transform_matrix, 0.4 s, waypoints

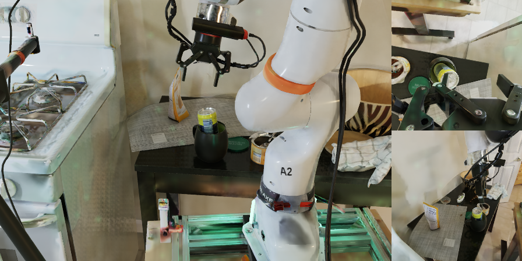R 357 181 262, -26 19 -95, -1 98 20, 88. Camera -788 235 760, 87 -3 -49, -4 -100 0
matrix: -0.966 -0.009 -0.260 0.357 -0.061 0.979 0.195 0.181 0.253 0.204 -0.946 0.262; gripper: 0.088

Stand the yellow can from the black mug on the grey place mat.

matrix: -0.981 -0.085 -0.173 0.367 -0.093 0.995 0.037 0.175 0.169 0.053 -0.984 0.246
